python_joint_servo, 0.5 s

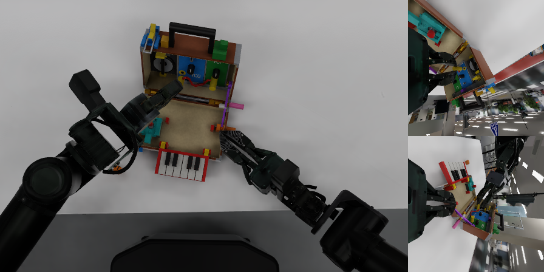R joints -24 -49 70 -93 -41 -15 -3, 448 -57 36, 65 69 -31, 73 -69 1, 0. L joints -21 32 -35 -96 113 16 34, 546 52 77, 62 -52 -58, 29 -54 79, 15. Camera 303 -1 843, 17 -1 -98, 2 -100 2
right.servo_j([-0.415, -0.862, 1.217, -1.622, -0.717, -0.260, -0.058])
right.gripper.move(0.000)
left.servo_j([-0.363, 0.555, -0.606, -1.668, 1.975, 0.274, 0.594])
left.gripper.move(0.015)

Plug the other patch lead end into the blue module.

right.servo_j([-0.411, -0.865, 1.223, -1.617, -0.719, -0.245, -0.060])
left.servo_j([-0.381, 0.547, -0.613, -1.639, 1.973, 0.283, 0.584])
left.gripper.move(0.000)
